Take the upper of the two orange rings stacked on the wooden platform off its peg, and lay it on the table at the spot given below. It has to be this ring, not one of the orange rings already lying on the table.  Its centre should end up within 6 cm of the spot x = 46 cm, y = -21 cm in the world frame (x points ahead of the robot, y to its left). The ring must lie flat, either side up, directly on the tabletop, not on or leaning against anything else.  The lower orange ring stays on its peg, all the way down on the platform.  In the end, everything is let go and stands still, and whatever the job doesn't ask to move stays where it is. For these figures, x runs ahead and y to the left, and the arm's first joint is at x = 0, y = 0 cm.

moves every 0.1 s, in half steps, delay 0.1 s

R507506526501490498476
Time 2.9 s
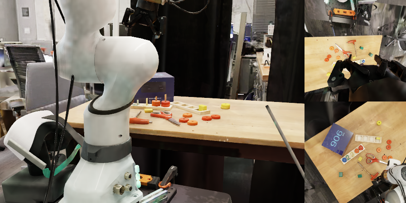C512 R490513553478597509408476531082e468437433

R514512553501482496476
R520520580502468494480
R526524601502458491489
R525520587501464493500
R528524589500462490500
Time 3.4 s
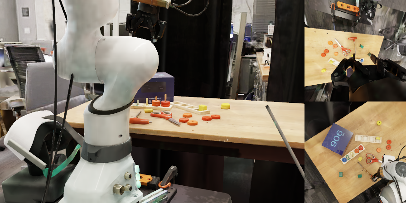C512 R491516561479597507404478518058e470435441

R530524594500458490500
R527518578502464491500
R527522584502462491500
R529528588503458490500
R526522575505464491500
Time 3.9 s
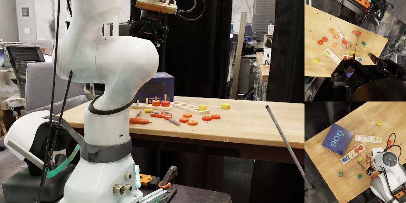C512 R494521574482598502402482496058e474434457

R526530580505462491500
R527536584503458490500
R525530571502464491500
R526538575502462491500
R527544581503458490500
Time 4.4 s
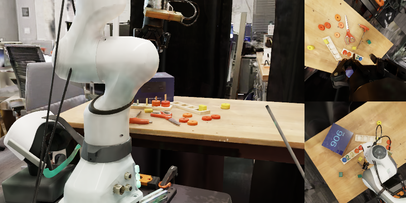C512 R497528585486599500405486474058e477436470

R524536569505464491500
R523544570505462491500
R523552573503458490500
R519542562505464491500
R520552565503462490500
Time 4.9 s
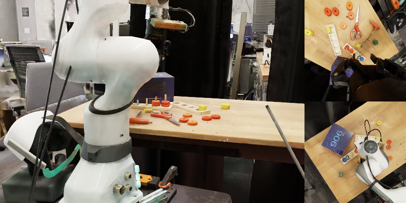C512 R500537595490600498413491452058e480440482

R520558565505458491500
R516548557505464491500
R514552553505464491500
R514552547505464491500
R513548544505466491500
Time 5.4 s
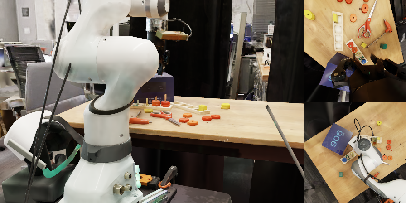C512 R502548603495600498425495434058e481444491

R511536537503474493500
R510530532504480495500
R509524528504484495500
R508522525504488495500
R507520523504490495500
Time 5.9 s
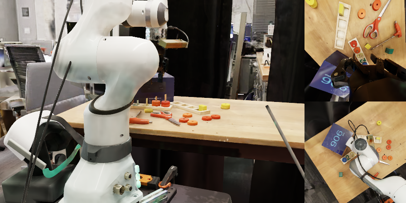C512 R503556606498600498434497425058e482447497

R505518522503492497500
R505516522504492498500
R508514522504492498500
R508514522505492497500
R508508519504492498500
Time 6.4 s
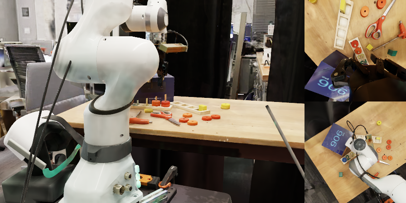C512 R503560607498600498436497423058e482449499

R506504518503494497500
R506498515503496497500
R505496517
R506496515
R506496515
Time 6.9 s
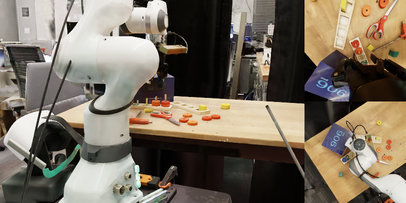C512 R504561608499600498437498422058e483449500

R504496514
R502498510
R501500506
hold
hold
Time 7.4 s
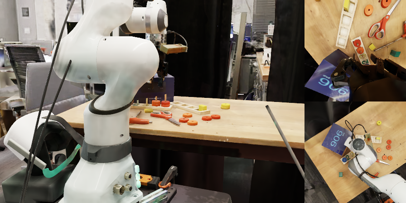C512 R504560610500600499438499421058e483450500

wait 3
R500516500
R500532500
R500548500
R501554498
R500544497
R499538494
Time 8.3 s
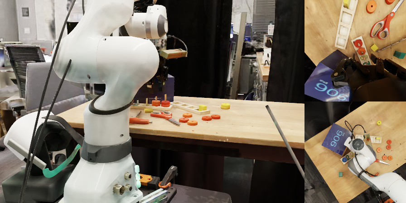C512 R504566611500600499438499421058e483452503

R498530493
R499524492
R499522492
R499518492
R499520492
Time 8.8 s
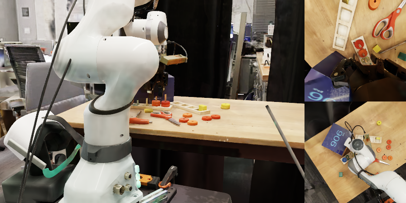C512 R504572611500600499438499421058e484454505

R498520490
R499520489
R499514489
R499508489
R500504490
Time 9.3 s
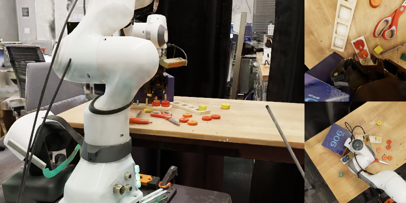C512 R504575611500600499438499421058e484455506

R500502490
R499500492
R499498492
R498496493
R499494494
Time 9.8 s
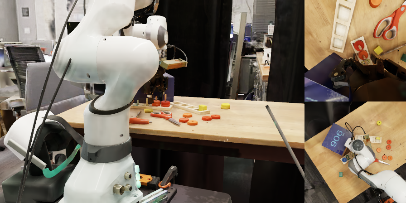C512 R504576610500600499438499421058e484455506

R498494496
R500494497
R500496497
hold
hold
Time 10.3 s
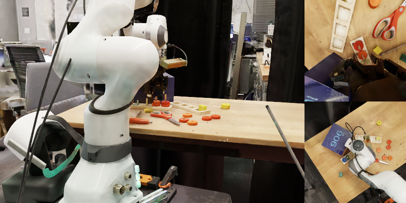C512 R504575610500600499438500421058e484454506

hold
hold
hold
R500500503500500500460
R500500503500500500460
R500500503500500500460
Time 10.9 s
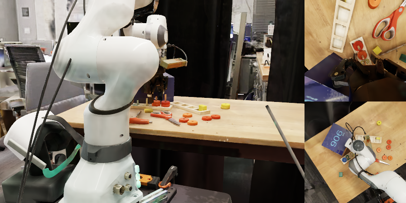C512 R504575610500600499438499421051e484454505

R500500503500500500460
R500500503500500500463
R499502502500500500465
R499502502500500500465
R500502503500500500465
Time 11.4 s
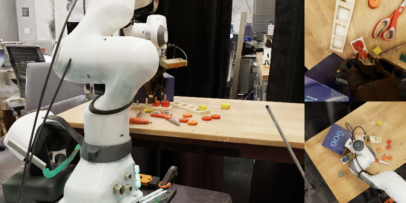C512 R504575610500600499438500421035e484454505

R500502503
R500502503
R500502503
R500502503
R500496500
R500492500
R500482497
R498472496
R499462494
R499456492
R499454489
R499456486
R499456486
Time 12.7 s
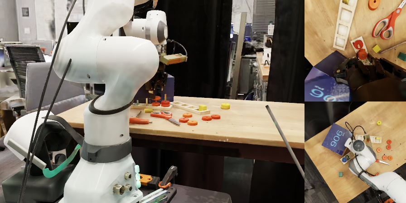C512 R504570611500600501438501421035e483452503

R499456486
R499454486
R499452486
R497462487
R497474487
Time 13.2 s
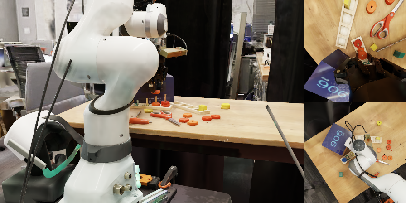C512 R504563611501600502438502421035e483450501

R499484489
R499490489
R499492489
R499492492
R499494494
